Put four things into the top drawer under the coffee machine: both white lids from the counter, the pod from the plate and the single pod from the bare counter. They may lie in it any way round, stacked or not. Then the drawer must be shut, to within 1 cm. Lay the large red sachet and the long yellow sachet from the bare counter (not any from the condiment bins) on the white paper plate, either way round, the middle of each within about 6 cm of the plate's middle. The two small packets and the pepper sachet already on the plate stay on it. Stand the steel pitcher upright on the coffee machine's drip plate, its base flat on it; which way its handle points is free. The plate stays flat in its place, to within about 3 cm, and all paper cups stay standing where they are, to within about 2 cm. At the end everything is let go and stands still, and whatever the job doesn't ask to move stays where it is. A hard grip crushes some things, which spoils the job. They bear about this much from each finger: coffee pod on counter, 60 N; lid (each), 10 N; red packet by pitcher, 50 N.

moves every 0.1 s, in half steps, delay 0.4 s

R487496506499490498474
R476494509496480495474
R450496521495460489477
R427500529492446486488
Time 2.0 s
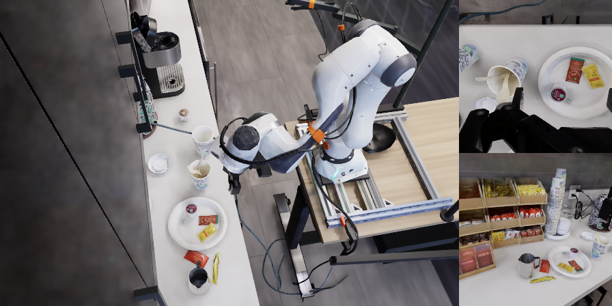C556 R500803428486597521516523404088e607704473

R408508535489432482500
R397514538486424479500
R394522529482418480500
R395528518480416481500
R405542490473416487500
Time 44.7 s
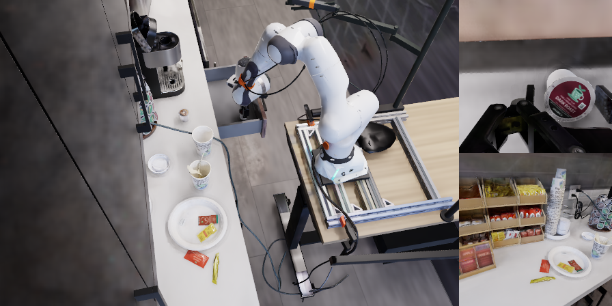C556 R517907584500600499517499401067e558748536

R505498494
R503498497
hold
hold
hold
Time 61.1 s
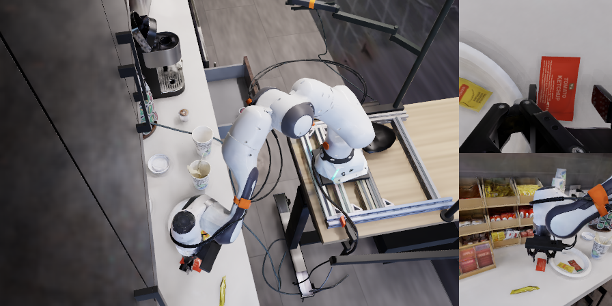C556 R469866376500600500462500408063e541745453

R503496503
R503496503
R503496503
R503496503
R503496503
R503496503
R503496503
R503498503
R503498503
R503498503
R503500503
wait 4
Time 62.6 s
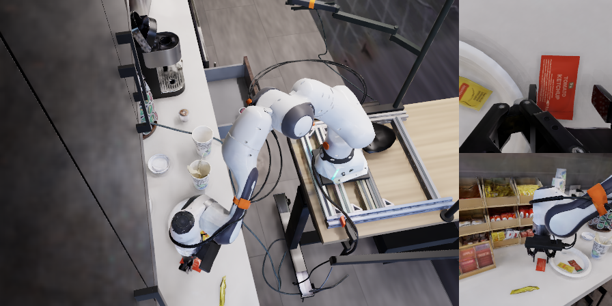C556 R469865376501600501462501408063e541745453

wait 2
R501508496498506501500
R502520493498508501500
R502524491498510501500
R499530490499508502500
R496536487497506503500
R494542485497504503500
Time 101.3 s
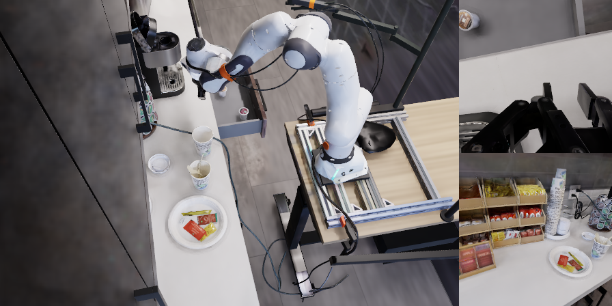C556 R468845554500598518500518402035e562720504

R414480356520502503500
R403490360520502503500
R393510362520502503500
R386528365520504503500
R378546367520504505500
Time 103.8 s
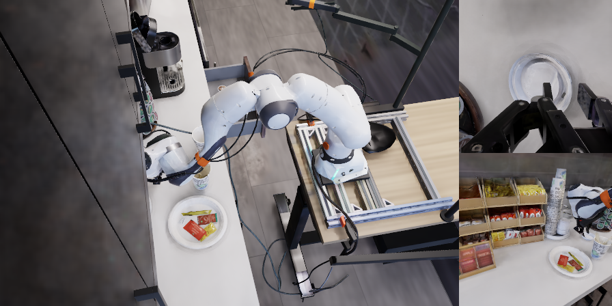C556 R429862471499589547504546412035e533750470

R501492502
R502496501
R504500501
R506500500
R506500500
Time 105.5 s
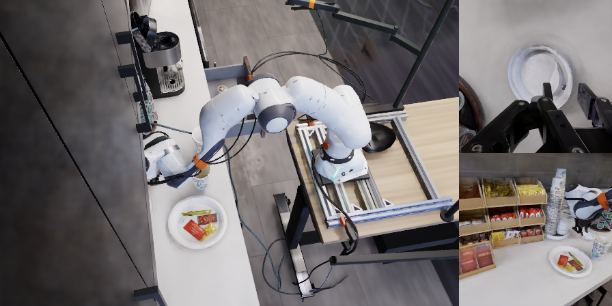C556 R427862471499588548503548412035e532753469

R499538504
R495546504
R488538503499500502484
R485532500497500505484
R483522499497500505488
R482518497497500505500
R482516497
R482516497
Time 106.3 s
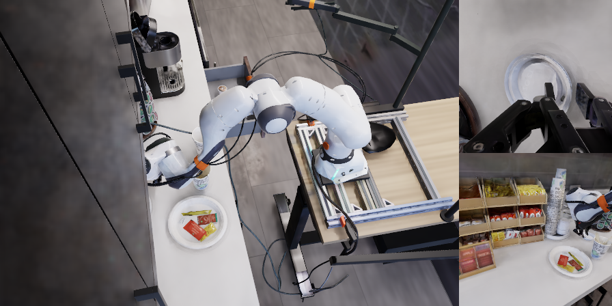C556 R429865472501588548504548412021e532753469

R485514498
R487512498
R489506499
R491502498
R493500498
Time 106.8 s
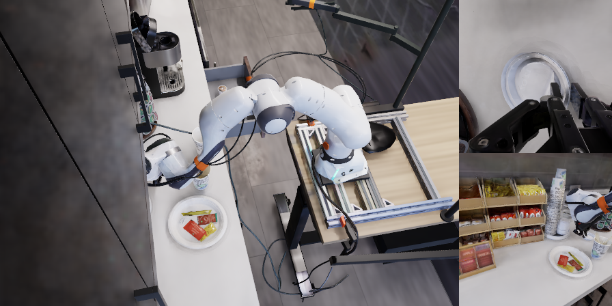C556 R428867472499588547504547412019e531754469

hold
R500502500
hold
R504502499
R504500499500500500490
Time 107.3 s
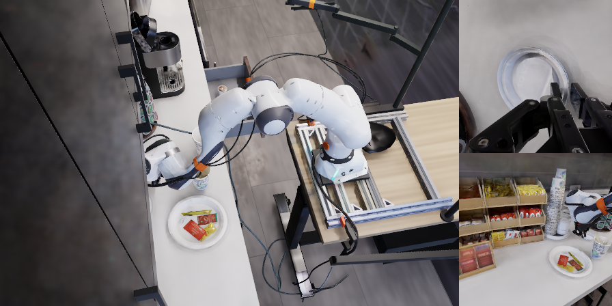C556 R426868472498588547503547412019e531756469

R504500499500500500490
R504500499500500500493
R504500499
R504500499
R504500499
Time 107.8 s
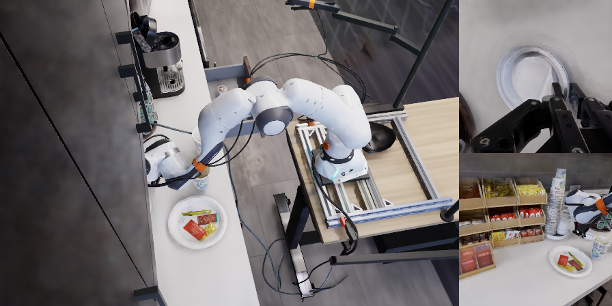C556 R426868472498588547503547412009e531756469

R504500499
R504500499
R504500499
R504500499
R504498499
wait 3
R502478499
R502458499
R502444501
R505434503
R511438503
R516448504502502493500
R520464505502500491500
R518480505500500492500
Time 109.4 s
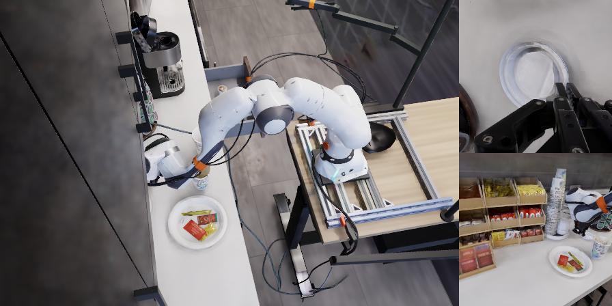C556 R425864472496588546502547412009e532754469

R518490503500500492500
R518494505500500492500
R516494504500500492500
R516492504500500492500
R513492502500500494500
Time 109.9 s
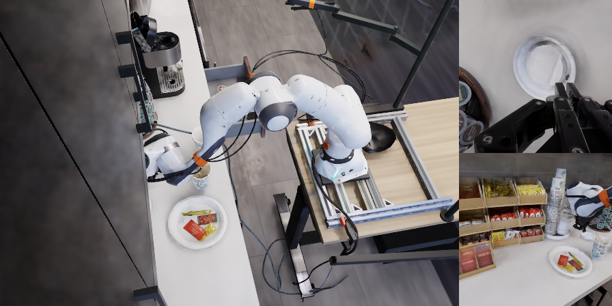C556 R425858472496588547501547412009e533751469

R508492500
R506496498
hold
hold
hold
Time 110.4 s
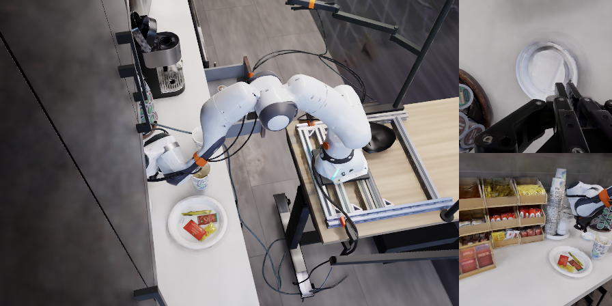C556 R426857472498588548502548412009e533750469

hold
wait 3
R498486492498500501526
R498470486498500501526
R499488488500500500523
R498512494500500500513
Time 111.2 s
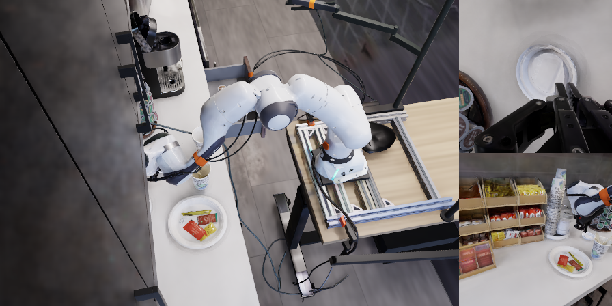C556 R427857472499588547503547412009e533750469

R498530501
R497542505
R493536504
R488528503
R486520502
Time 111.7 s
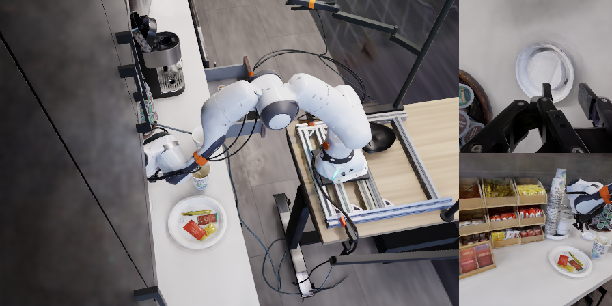C556 R428856471499588547503547412035e534749469

R484514503
R482510501
R484508503
R487506500
R491502498
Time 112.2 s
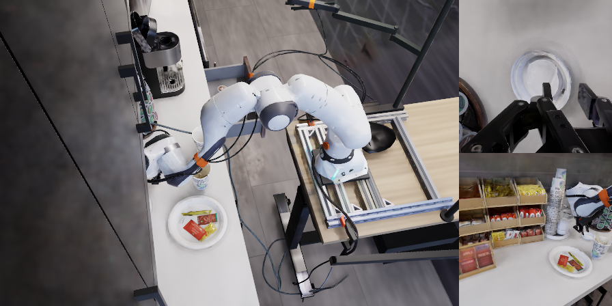C556 R429859471500588547504547412035e533750469

R493500498
R496498499
hold
hold
hold
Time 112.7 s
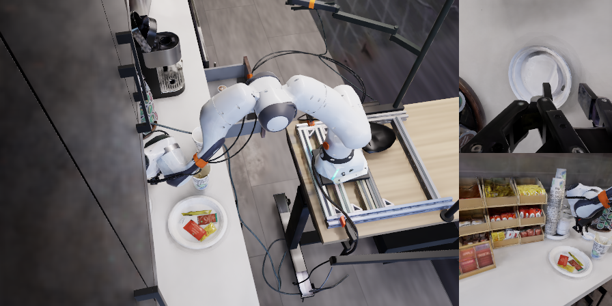C556 R427860471499589546503546411035e533751469

hold
hold
hold
R502500501
R503500503
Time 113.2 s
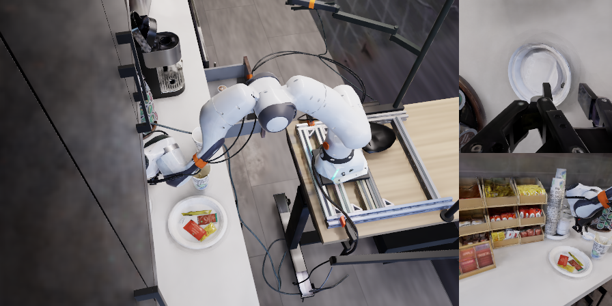C556 R426860471498589546503546411035e532752469

R503504503
R503510503
R504516505
R503520503
R503516503
R501516502
R498516501
R496514499
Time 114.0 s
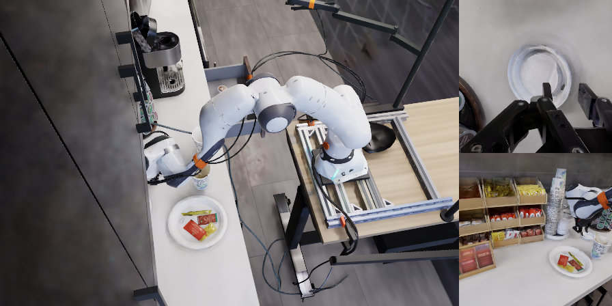C556 R427862472499588547503547412035e532753469

R496516499
R494518500
R494516500
R494516500
R492516500
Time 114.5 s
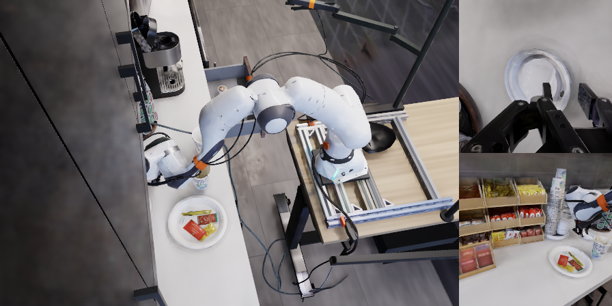C556 R428865472500588548503548412035e532754469

R492516500
R492518500
R491518498
R491520498
R491520498
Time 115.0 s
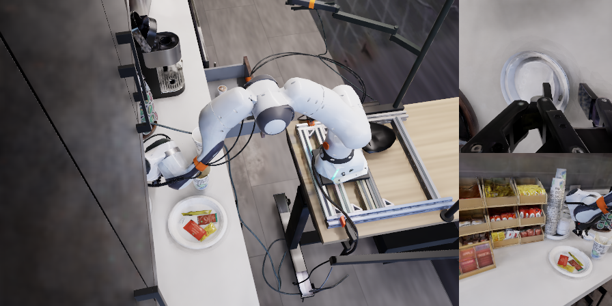C556 R428867472500588548503548412035e531755469

R491520498
R493520498
R500500500500500500500
hold
hold
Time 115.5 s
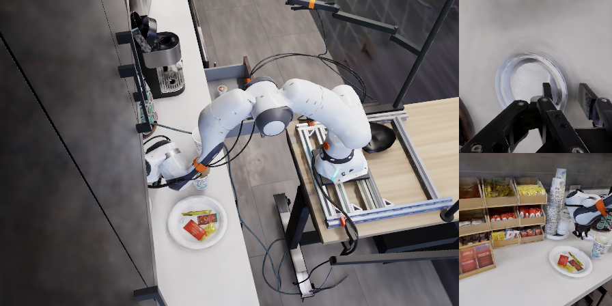C556 R428869473500588548503548412035e531756469

hold
R498494499
R494486495
R494482495498498501500
R494478495
R499482496
R501486498
R506488498
R506490498
R506490498
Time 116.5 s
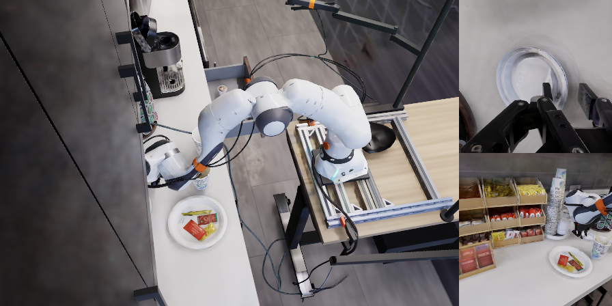C556 R426868472498588548502548412035e531756469

R506490498
R508490498
R508490500
R508492500
R508496500
R508498498
R508502498
R508504498
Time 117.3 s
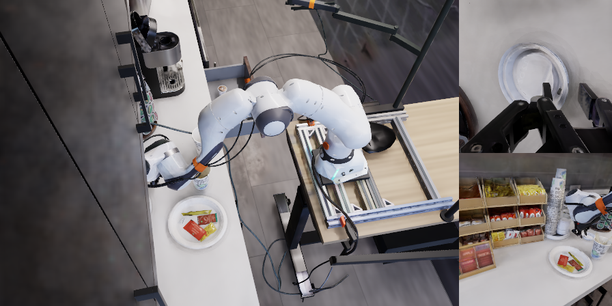C556 R426866472498588548503548412035e531756469

R506502498
R504502499
hold
hold
hold
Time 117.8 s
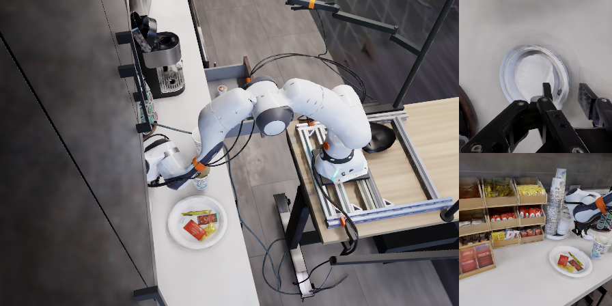C556 R427867472499588547504547412035e531756469

hold
R499510502499502502500
R497518505
R497516505499502502484
R495514504499502504484
R492512500499500504487
R489510499
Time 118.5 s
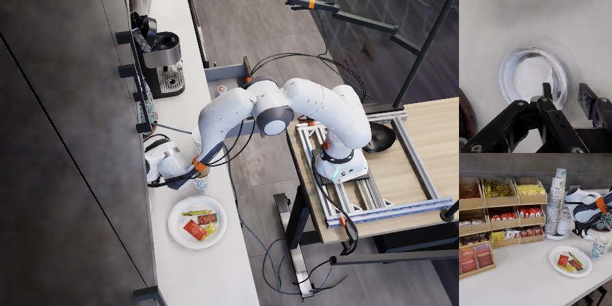C556 R428867472500588547504547412034e531755469

R489510499
R487508500
R489508499
R492508500
R494506502
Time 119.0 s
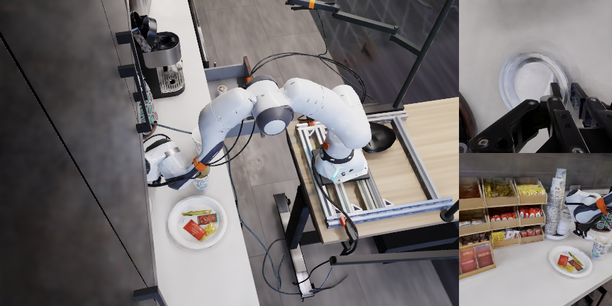C556 R428868472500588547504547412019e531755469

R495506504
R495504504
R495504504
R495506504
R496504501
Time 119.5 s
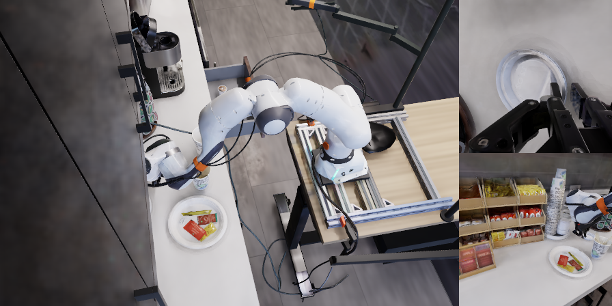C556 R427868472499589546503546411019e531755469

R496502499
R496500499500500500490
R496498499500500500490
R496498499500500500493
R496498499
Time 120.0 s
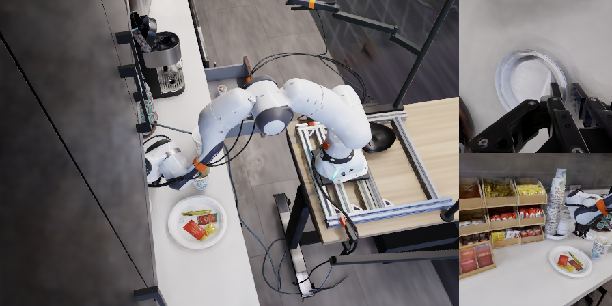C556 R427869473499588547503547412017e531756469

R496498499
R496498499
hold
hold
hold
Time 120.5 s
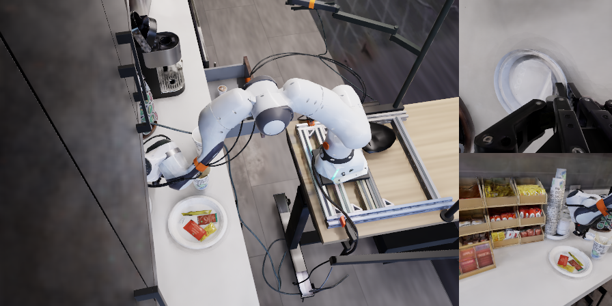C556 R427869472498588547503547412009e531756469

hold
hold
hold
hold
hold
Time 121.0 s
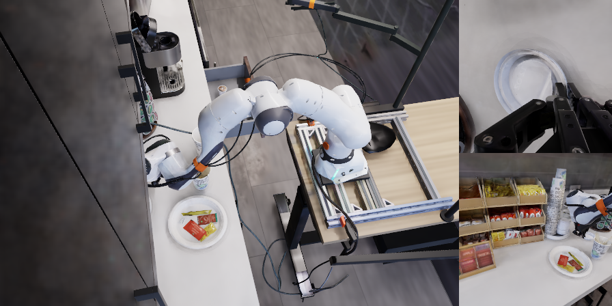C556 R426869472498588547502547412009e531756469

R502480501
R504460501
R504446501
R508434500
R512436499
R515442496
R517460495
R519476494
R520486496
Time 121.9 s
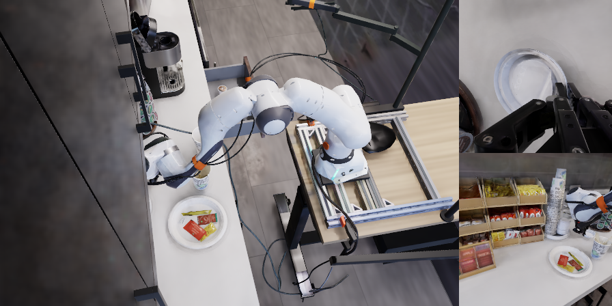C556 R424863473497588547502547412009e531755469

R522492496
R520492496
R520492496
R516490497
R512492499
